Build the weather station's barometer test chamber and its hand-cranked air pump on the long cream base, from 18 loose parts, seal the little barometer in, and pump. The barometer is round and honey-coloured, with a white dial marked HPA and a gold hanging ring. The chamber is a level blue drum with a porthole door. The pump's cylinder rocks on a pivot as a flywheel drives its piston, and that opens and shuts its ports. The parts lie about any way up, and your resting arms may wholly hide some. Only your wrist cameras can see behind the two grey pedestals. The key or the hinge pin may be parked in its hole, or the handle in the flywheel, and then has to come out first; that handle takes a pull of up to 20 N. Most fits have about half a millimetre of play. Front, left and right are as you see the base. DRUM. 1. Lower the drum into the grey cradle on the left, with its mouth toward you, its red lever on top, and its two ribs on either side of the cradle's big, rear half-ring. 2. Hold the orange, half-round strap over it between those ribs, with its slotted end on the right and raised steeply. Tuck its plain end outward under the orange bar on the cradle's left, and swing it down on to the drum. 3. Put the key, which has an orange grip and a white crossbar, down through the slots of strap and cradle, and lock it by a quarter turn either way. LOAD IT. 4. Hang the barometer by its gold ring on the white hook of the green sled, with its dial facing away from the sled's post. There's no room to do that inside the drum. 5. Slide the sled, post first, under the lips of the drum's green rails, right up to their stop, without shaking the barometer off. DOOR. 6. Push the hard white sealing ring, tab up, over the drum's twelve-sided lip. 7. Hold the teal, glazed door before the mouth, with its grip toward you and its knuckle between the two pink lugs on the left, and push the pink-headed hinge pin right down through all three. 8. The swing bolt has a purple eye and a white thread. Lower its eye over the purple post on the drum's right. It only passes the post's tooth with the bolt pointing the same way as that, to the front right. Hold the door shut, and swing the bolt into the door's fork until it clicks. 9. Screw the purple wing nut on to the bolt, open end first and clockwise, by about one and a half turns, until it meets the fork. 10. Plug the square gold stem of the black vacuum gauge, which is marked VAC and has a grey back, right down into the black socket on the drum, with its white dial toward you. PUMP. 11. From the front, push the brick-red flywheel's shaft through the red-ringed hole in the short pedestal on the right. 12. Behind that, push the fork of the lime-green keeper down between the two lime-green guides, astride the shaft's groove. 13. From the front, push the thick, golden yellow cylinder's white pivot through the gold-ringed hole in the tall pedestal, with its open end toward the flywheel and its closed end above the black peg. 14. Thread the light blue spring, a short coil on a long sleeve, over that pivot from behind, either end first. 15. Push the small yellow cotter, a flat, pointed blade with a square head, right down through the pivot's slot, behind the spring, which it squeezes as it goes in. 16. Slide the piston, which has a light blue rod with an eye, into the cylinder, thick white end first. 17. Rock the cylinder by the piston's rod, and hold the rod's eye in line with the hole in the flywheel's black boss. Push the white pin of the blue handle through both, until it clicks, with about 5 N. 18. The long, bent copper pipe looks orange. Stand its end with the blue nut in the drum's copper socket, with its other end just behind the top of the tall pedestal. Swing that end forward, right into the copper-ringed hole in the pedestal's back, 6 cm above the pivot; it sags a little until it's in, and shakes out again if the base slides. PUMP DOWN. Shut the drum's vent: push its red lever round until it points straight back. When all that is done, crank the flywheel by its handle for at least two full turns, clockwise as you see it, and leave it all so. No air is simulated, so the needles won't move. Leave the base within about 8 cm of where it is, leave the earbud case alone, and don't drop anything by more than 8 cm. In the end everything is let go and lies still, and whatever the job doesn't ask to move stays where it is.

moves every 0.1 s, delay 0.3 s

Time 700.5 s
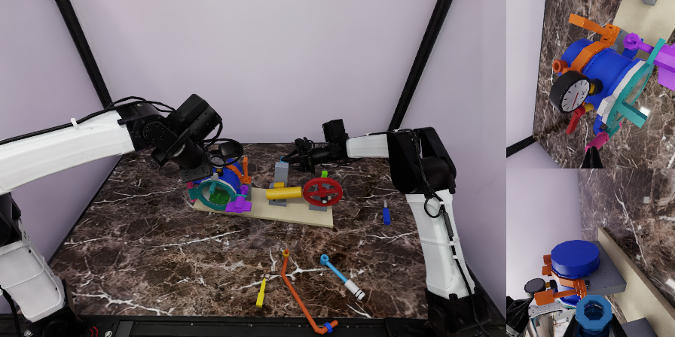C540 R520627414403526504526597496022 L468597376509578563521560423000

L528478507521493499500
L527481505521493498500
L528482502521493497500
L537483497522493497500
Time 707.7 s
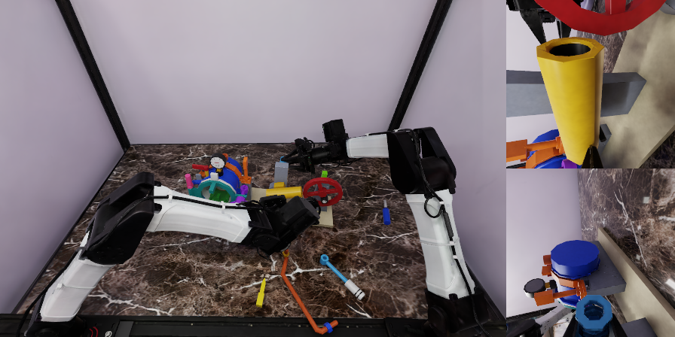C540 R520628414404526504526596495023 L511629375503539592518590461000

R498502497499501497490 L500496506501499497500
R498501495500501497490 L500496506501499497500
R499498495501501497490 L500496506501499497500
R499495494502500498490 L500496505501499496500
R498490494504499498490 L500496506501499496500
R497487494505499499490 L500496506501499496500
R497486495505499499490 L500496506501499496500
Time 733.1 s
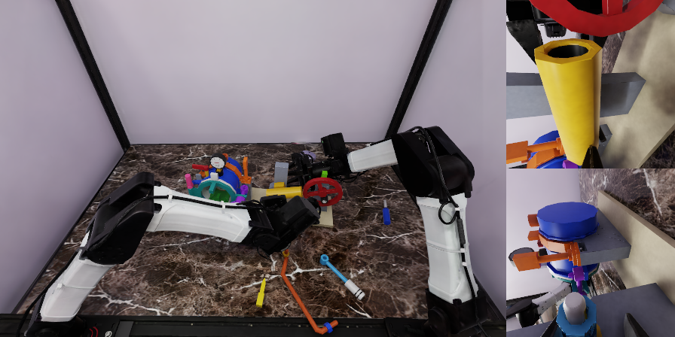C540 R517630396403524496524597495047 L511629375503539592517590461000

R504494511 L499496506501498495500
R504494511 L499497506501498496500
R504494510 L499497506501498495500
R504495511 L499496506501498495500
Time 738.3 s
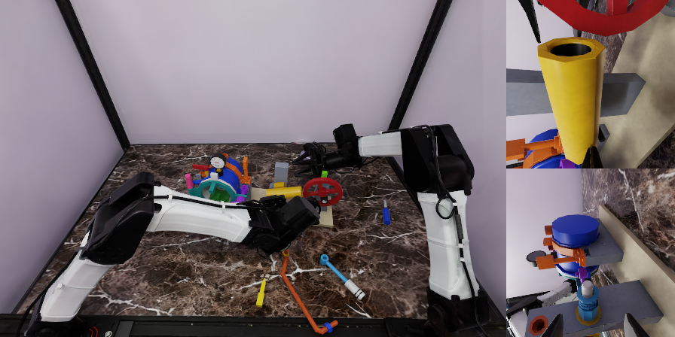C540 R528626404403523497523597498047 L511629375503540592521589461000

L495501481500501504500
L494499487501501504500
L493495496
L495491502
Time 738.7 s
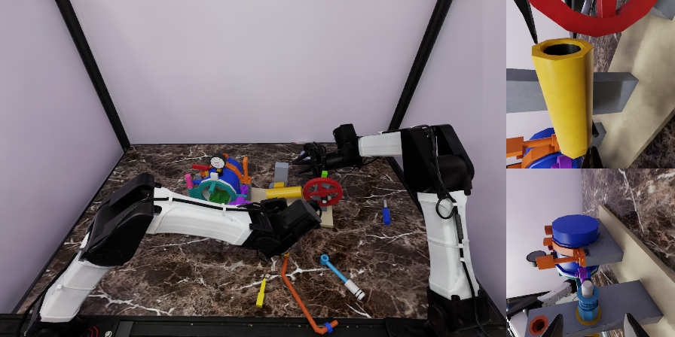C540 R528626404403523497523597498047 L511630370504541591519589459000

L498490504
L499494503
L500500503
L501502501
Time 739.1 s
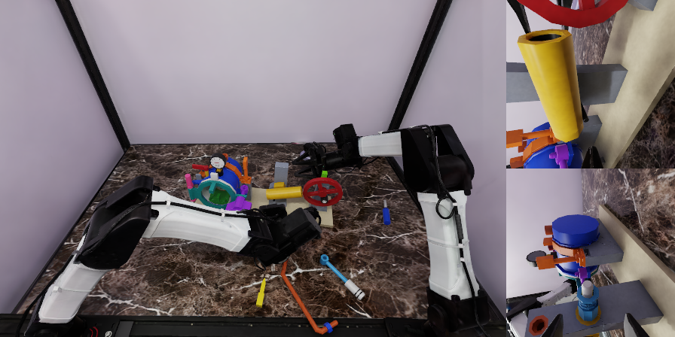C540 R528626404403523497523597498047 L510629369504540592517590460000

L501503501
L501503500
L501503500
L502503500
L501502500
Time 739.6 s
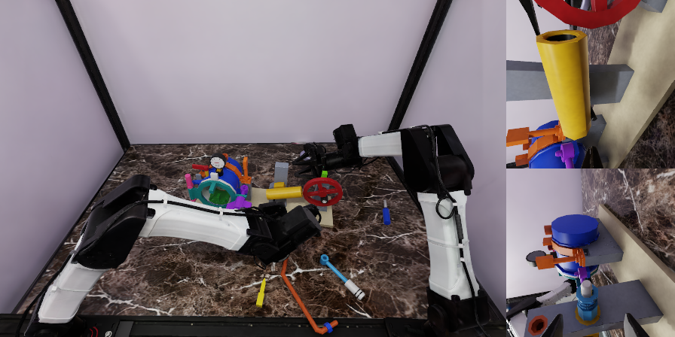C540 R528626404403523497523597498047 L510629369504539592517590461000

L501502500
L501502500
L501503500
L501503500
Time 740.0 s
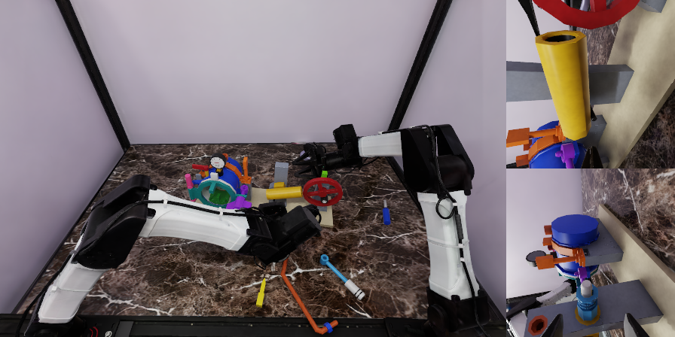C540 R528626404403523497523597498047 L510629369504539592517590461000

R511490498505501499500 L505501497495500496500
R522480495511503498500 L509498493490500492500
R526475494513504497500 L511497492489500490500
R532467493518505496500 L513494490486500486500
R533466492521505494500 L512496488483499486500
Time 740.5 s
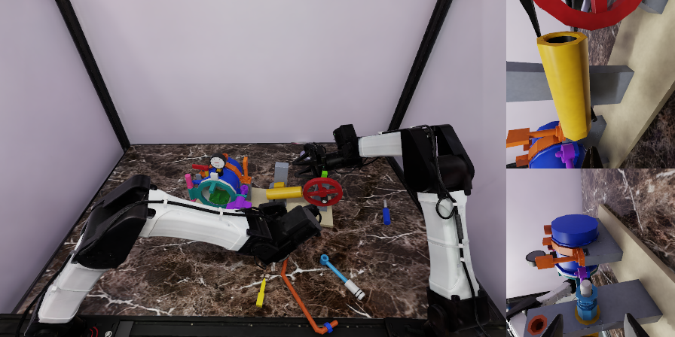C540 R531625403403524498524597499047 L510628368504541591519589459000

R529476491518504493500 L510497487483499487500
R530481487518505492500 L509494485482498486500
R531483485518505491500 L506497482481497487500
R528488484515504491500 L504498482482497489500
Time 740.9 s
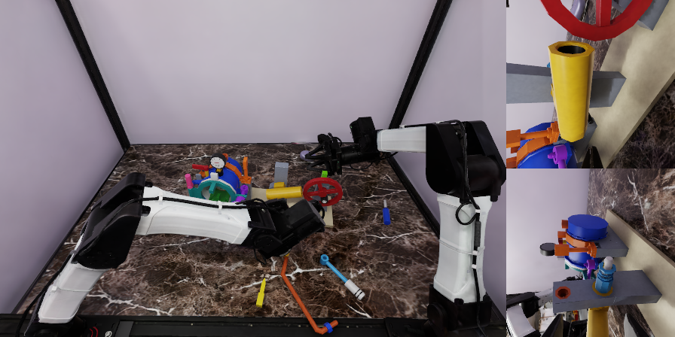C540 R539614400403525506525596513047 L513626367508549587529582450000

R530484484518504490500 L503495480481496488500
R531485482519504490500 L501495477480495488500
R526492481515504490500 L500496478481495489500
R527492478516504489500 L499496475480493489536
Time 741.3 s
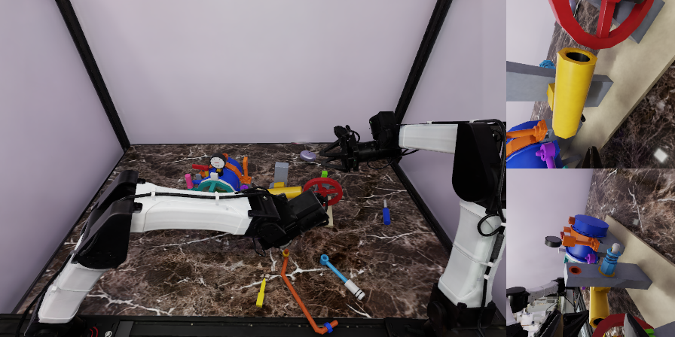C540 R548607396405528514531591527047 L514625364511560579538571441000

R527491476517504488500 L498496473479492488536
R524496479514503489500 L498495475482493490527
R525496476515503488500 L496499472480492490500
R525498473517503486500 L495500470479491491500
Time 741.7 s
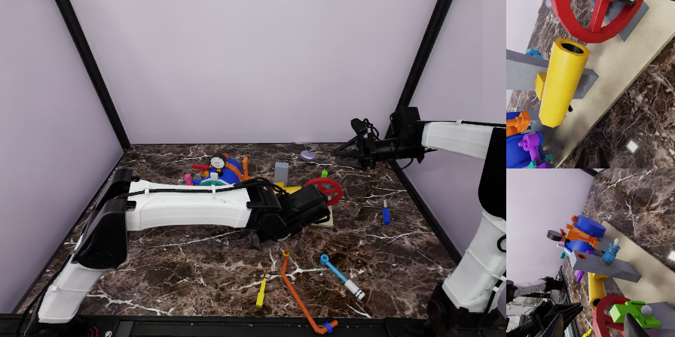C540 R557602388408532524539583540047 L514625359513571569549556433035

R521504476512502488500 L497497473482492491500
R522502473514503486500 L496498471481490491500
R522502471515502485500 L495502469480488491500
R518508475511502487500 L495500472482490492500
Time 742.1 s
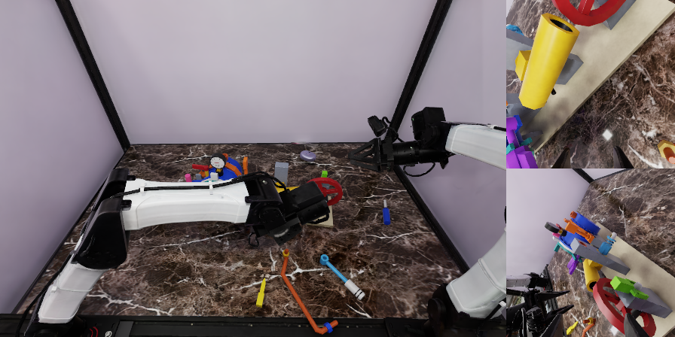C540 R563599380412535531547573549047 L512626354512579560557544430035

R518508471512502486500 L495502470481488492500
R517510469514501484500 L494505468480486493500
R515513474509501486500 L495502472483488494500
R514512473510501485500 L494505469482487494500
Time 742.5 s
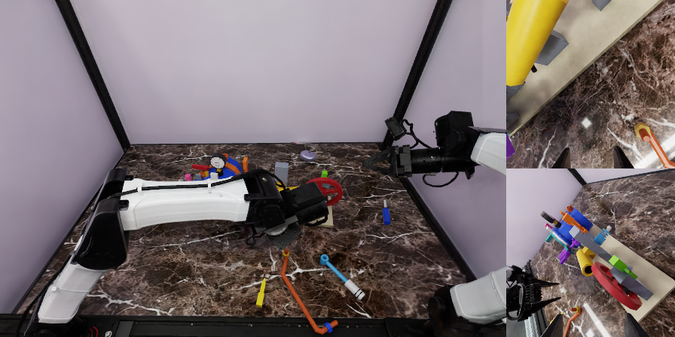C540 R568596372416538539555560558047 L511629349512586550565531431035

R513513473510501485500 L493508467480485494500
R511517479506501488500 L491512463478482495500
R508513488503501491500 L487516460476480497500
R505510498500499494500 L484519458475479499500
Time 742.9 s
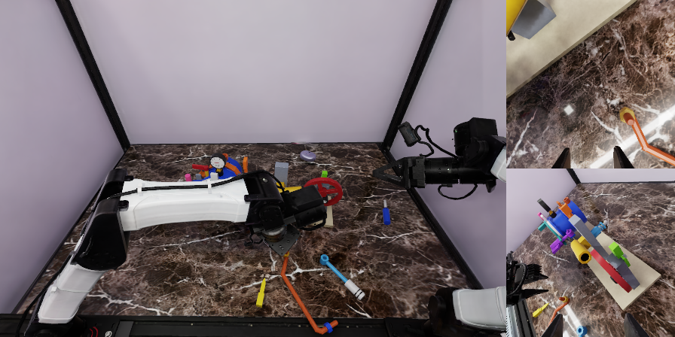C540 R571597363421542546562546564047 L509632343511591539575518436035

R504512502497500496500 L482521458475479501500
R504512502496500497500 L484515465480484502500
R504510502497501497500 L485511467482485502500
R503509502497501497500 L486509470484486503500
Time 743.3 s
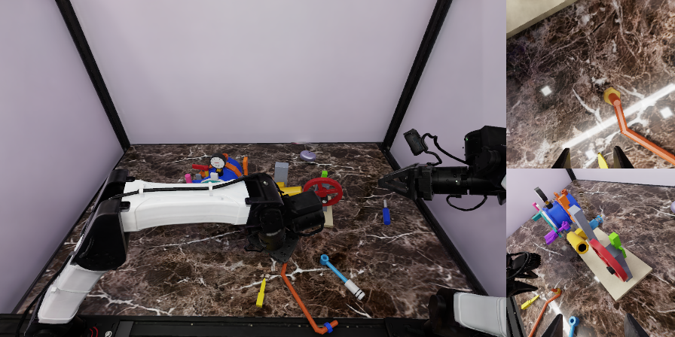C540 R573598359424544548564539567047 L507638334508597522586504450035

R502505501 L486509470484487503500
R501503500 L487506473486489503500
R500501500 L487505475488490503500
L488502477489491503500
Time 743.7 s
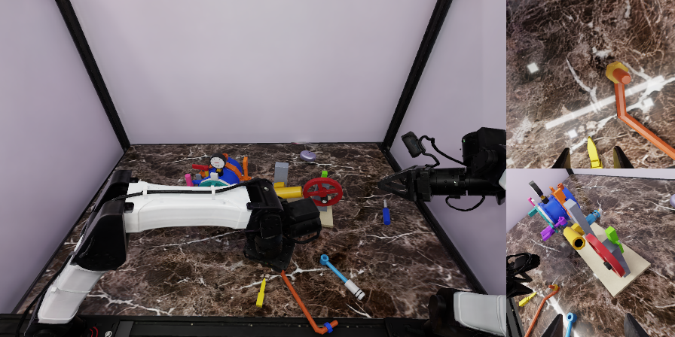C540 R574600360425547547565538565047 L505641329506599512592499460035

L489501478489491503500
L490499478489492503500
L489500478490492504500
L488500479490493504500
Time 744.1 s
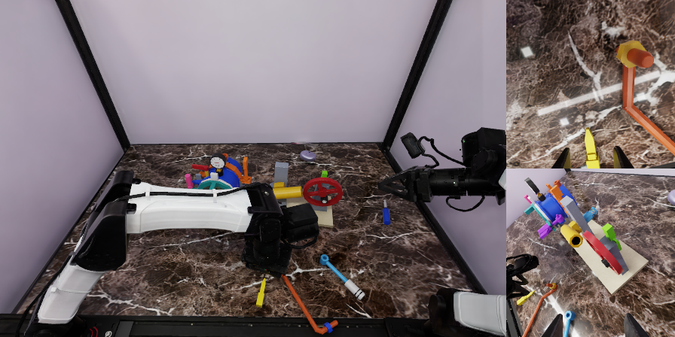C540 R574600360426547547566539565047 L503643326505600507594498467035

L488500482492495504500
L488499484493496504500
L490497486494497504500
L491495487494498503500
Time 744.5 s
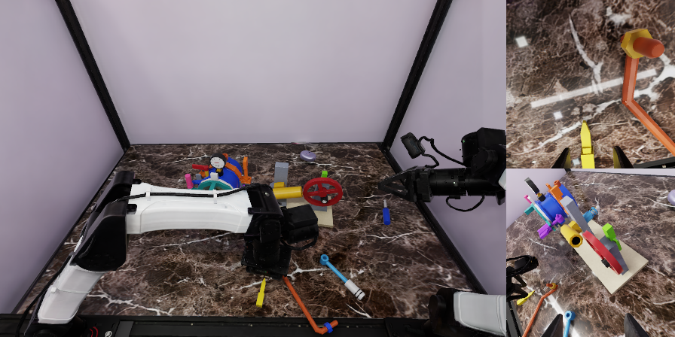C540 R574600360426547547566539565047 L503644324504600503596497472035

L492495487495498503500
L493495489496499503500
L495495492497499502500
L498495496
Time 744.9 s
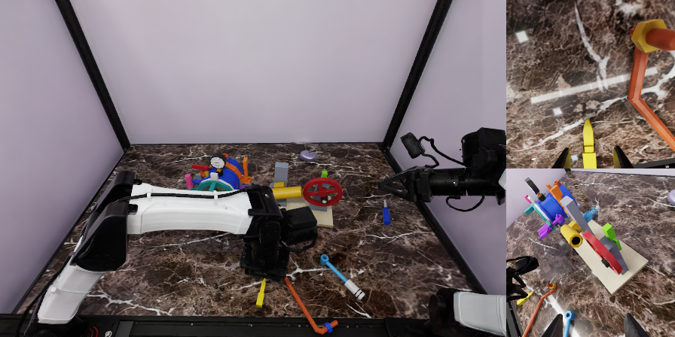C540 R574600360426547547566539565047 L502645323502600501596498474035

L500495500
L502496502
L504496503
L504497503
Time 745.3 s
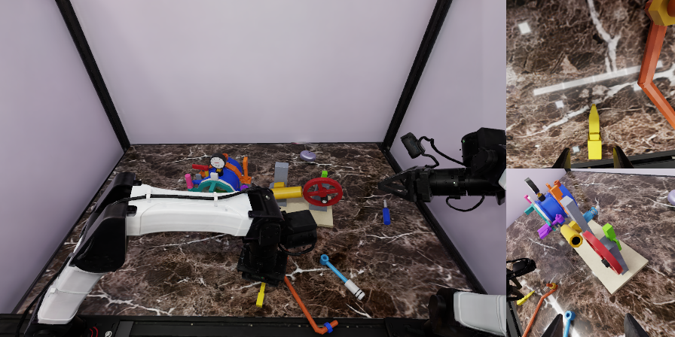C540 R574600360426547547566539565047 L500644320499600498597500475035

L504498503
L503500502
L501501502
hold
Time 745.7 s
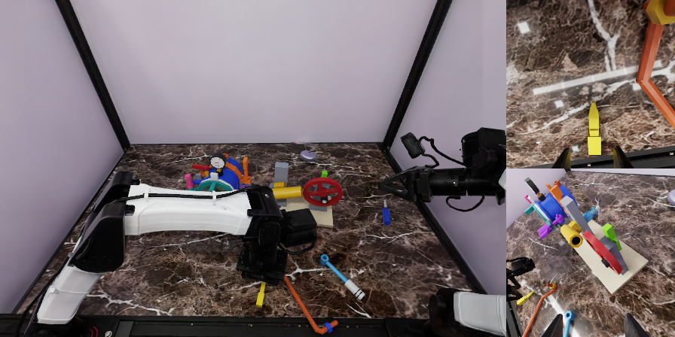C540 R574600360426547547566539565047 L500643320501600498597499475035

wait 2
L503505501500500499500
L505509501500500498500
L505513501
L505517500
L502521500
L499525499
L498522500
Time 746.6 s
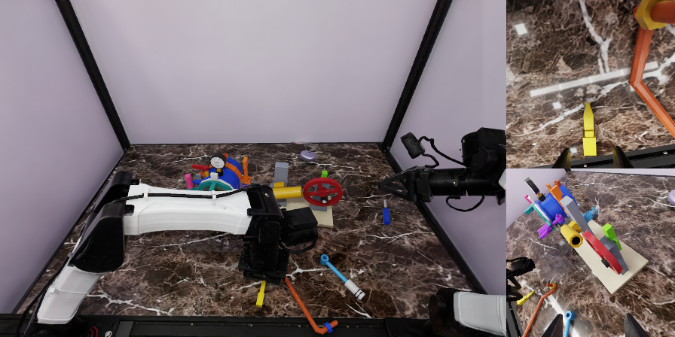C540 R574600360426547547566539565047 L502643321503600499597496475035

L498522499
L497521499
L495524498
L495521499
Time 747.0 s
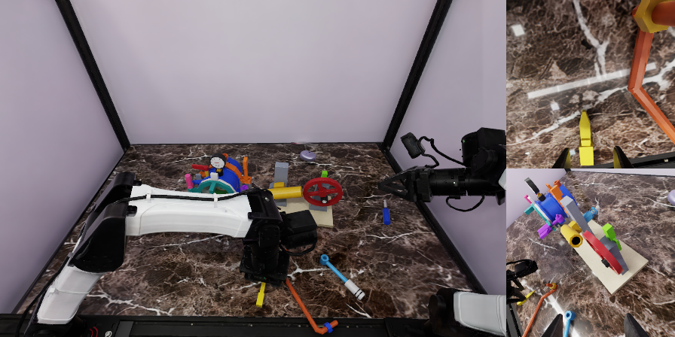C540 R574600360426547547566539565047 L502646321504600499597496475035

L495520499499500503500
L496519499
L495519498
L495519498
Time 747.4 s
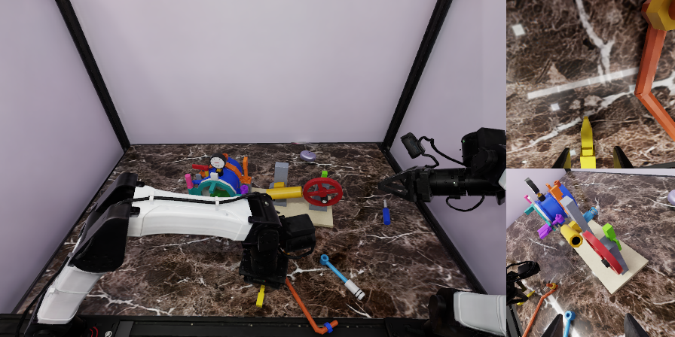C540 R574600360426547547566539565047 L502648320504600499597496475035

L495519498499500503500
L495517499499500503500
L495517499499500503500
L495516499499500503500
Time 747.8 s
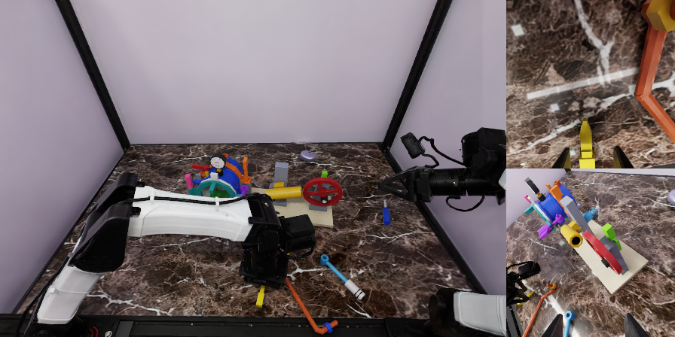C540 R574600360426547547566539565047 L502649320504600499597496475035

L497513499
L499510499
L499508499
L499504499
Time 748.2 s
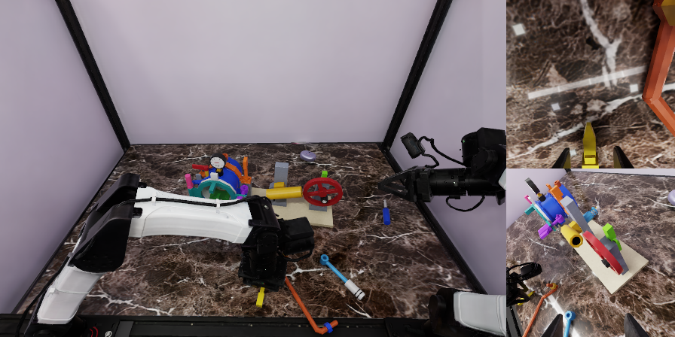C540 R574600360426547547566539565047 L501651320502600499597497475035

hold
hold
hold
L499499500500500500465
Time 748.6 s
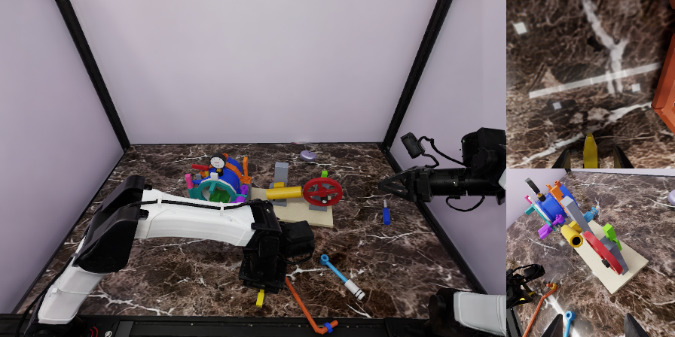C540 R574600360426547547566539565047 L501653320501600498597498475035

L499499500500500500464
L499499500500500500481
L499499500500500500492
L499499500500500500492
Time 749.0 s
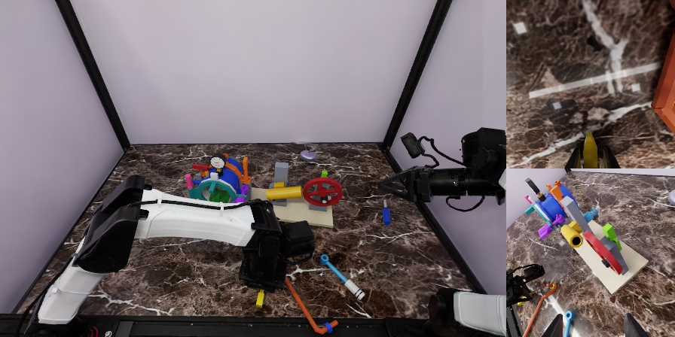C540 R574600360426547547566539565047 L501653320501600498597498475009

L499499500500500500492
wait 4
L500487500
L500475500
L501461504498497498492
L504447509497493495492
L506447511497492493492
L505444517496488491492
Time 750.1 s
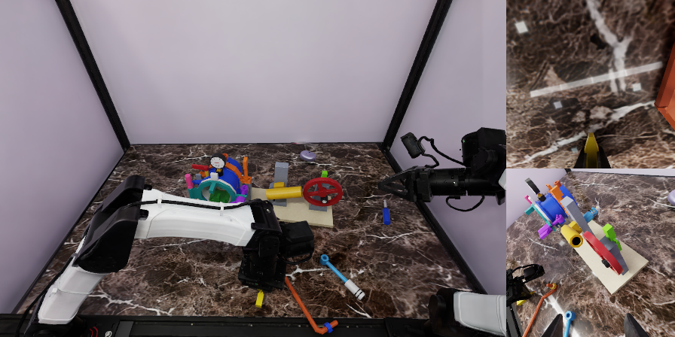C540 R574600360426547547566539565047 L500651320499600497597500475009

L502441521495485489492
L503444519495485489492
L502440519494484487492
L502437518494483487492
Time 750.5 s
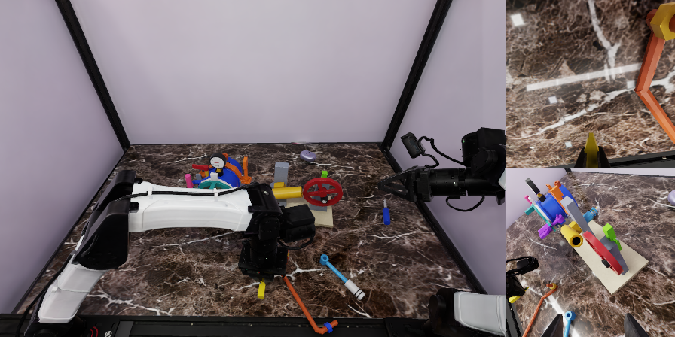C540 R574600360426547547566539565047 L501641324504600492599495484009

L502442515494485488492
R494505508503496497500 L500439517494484487492
R487510516507493493500 L496438516493484486492
R485512519507493492500 L495443514493485487492
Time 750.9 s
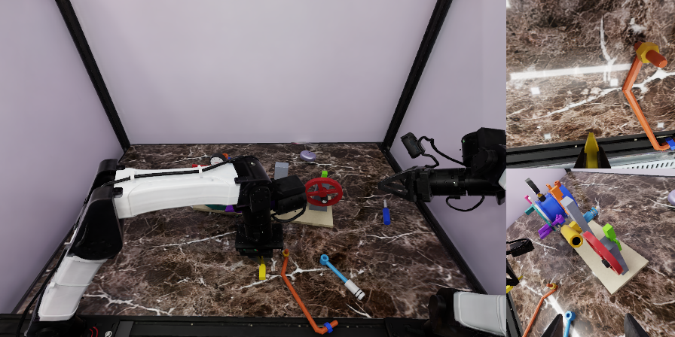C540 R574600360426547547566539565047 L501631328513599489599487498009

R480516523510492489500 L494439515493484486492
R480518527511494487500 L494437515493484485492
R483519525510495488500 L495444512494486486492
R479520526511496489500 L492444513493485486492
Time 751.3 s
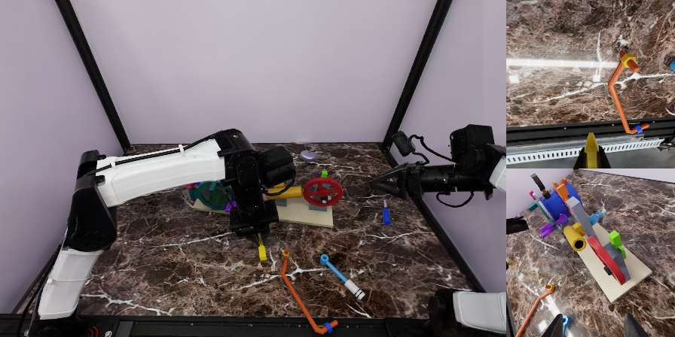C540 R569601363423547544561531573047 L500620333522596485597480513009

R475518527514497489500 L491444513493485485492
R476516524513497490500 L492448512493486486492
R472513524514498491506 L491449513494486485492
R471510526516499492506 L492450513494486484492
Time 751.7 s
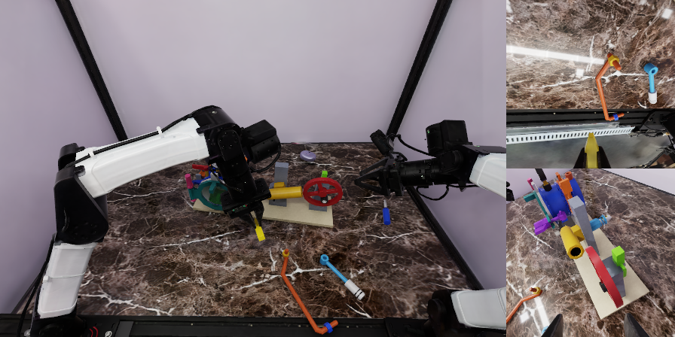C540 R560604369423549542555518581047 L498610338532593482592473528009

R469510523515499493500 L493453511494487484492
R464507521516499495500 L492458513493487484492
R464504520517500496500 L493465514493487484492
R464502518517500498500 L494470515493487484492
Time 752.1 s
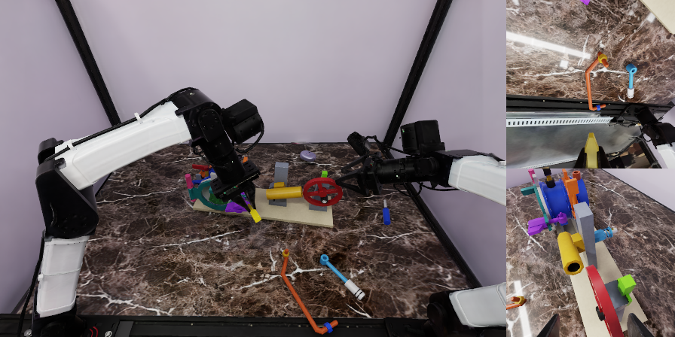C540 R547606374422547541548502588052 L494599343545588481583467544009

R462499514517500499500 L495473517494487483492
R461497512517501501500 L496473518494487482492
R462496510516501502500 L497473518495488482492
R461493506516502504500 L496476518495488481492
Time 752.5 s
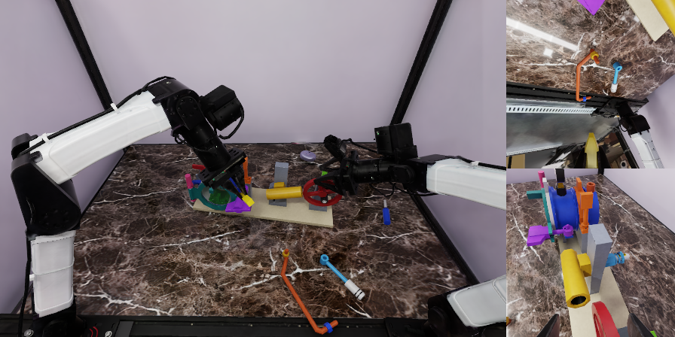C540 R536606376420543542542490590052 L491596346552583480575466556009

R462492503516502505500 L495479518495488480492
R463491501515503506500 L494481517496489480492
R463488498514502507500 L492480517497489479492
R464486496514503509500 L492481517497489479492
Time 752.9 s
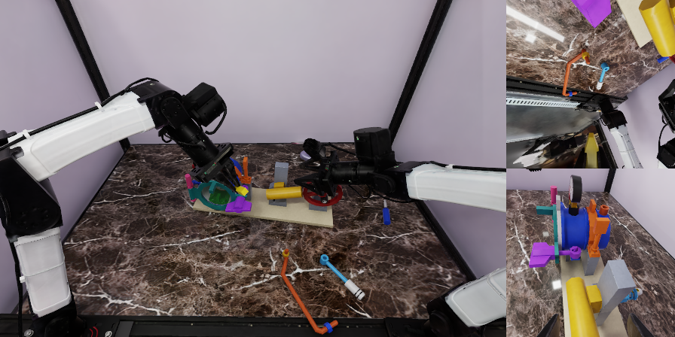C540 R521605375416534542536478591052 L486597351563575482562465570009

R467486494513503509500 L491483515497490479492
R468485489512503510500 L490483513498490479492
R469484487511503512500 L490484512498491479492
R471483486511503512500 L490484510499492480492
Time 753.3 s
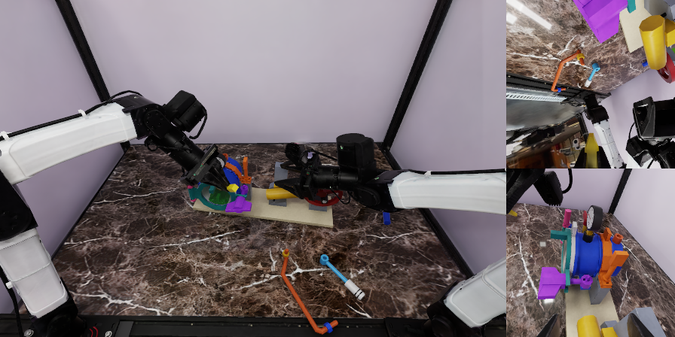C540 R508602370411523540533470590052 L480599354573567485548465580009

R472483483510503513500 L497479509502496483492
R476482483508503513500 L503477508504498487492
R480482484507504513500 L507475506505501490492
R487485490506505512500 L506478504504501492492
